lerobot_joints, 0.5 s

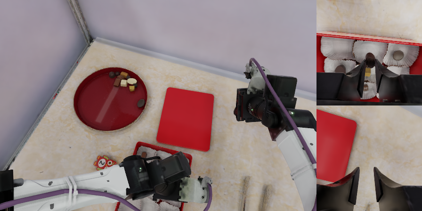R joints 14 122 108 -35 -5 -8, 527 -162 136, 59 26 -76, 40 -92 0, 32. L joints -52 100 66 -28 14 25, 220 -15 64, 7 -50 -86, -99 -17 2, 20. Camera 152 1 750, 43 15 -89, 33 -94 0
{"right_j1.pos": 14.2, "right_j2.pos": 121.5, "right_j3.pos": 107.9, "right_j4.pos": -35.3, "right_j5.pos": -5.4, "right_j6.pos": -8.0, "right_grip.pos": 36, "left_j1.pos": -51.9, "left_j2.pos": 100.5, "left_j3.pos": 65.9, "left_j4.pos": -28.1, "left_j5.pos": 14.3, "left_j6.pos": 25.2, "left_grip.pos": 23}

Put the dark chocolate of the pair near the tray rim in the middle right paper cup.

{"right_j1.pos": 14.2, "right_j2.pos": 121.5, "right_j3.pos": 107.9, "right_j4.pos": -35.3, "right_j5.pos": -5.4, "right_j6.pos": -8.0, "right_grip.pos": 36, "left_j1.pos": -52.4, "left_j2.pos": 103.5, "left_j3.pos": 62.5, "left_j4.pos": -20.5, "left_j5.pos": 13.5, "left_j6.pos": 24.7, "left_grip.pos": 0}
